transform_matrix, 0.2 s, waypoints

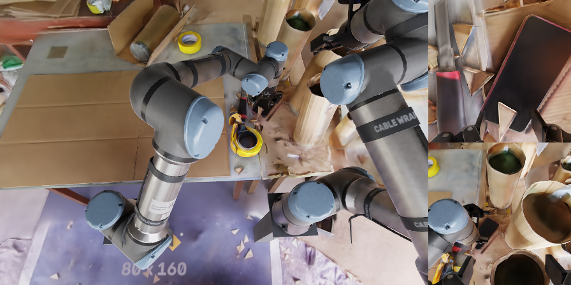R 375 -366 430, 50 -1 -87, 2 -100 2, 88. L 468 -245 45, 0 0 -100, -16 -99 0, 60. Camera -159 -20 928, 45 -1 -89, -4 -100 -1
right matrix: 0.866 0.016 0.500 0.375 0.023 -1.000 -0.008 -0.366 0.499 0.019 -0.866 0.430; gripper: 0.088
left matrix: 0.987 -0.163 0.003 0.468 -0.163 -0.987 0.000 -0.245 0.003 -0.001 -1.000 0.045; gripper: 0.060

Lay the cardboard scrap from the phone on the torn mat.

left matrix: 0.989 -0.150 -0.001 0.467 -0.150 -0.989 0.008 -0.246 -0.002 -0.008 -1.000 0.031
